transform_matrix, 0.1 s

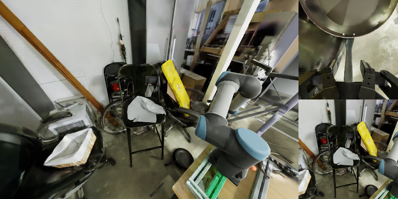R 336 -679 576, 12 -12 -98, -73 -69 0, 46. Camera 82 478 1396, 65 -50 -57, -60 -80 2
matrix: 0.675 -0.728 0.119 0.336 -0.718 -0.685 -0.125 -0.679 0.173 -0.001 -0.985 0.576; gripper: 0.046

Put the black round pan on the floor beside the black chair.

matrix: 0.676 -0.727 0.119 0.338 -0.716 -0.687 -0.126 -0.680 0.173 0.000 -0.985 0.566
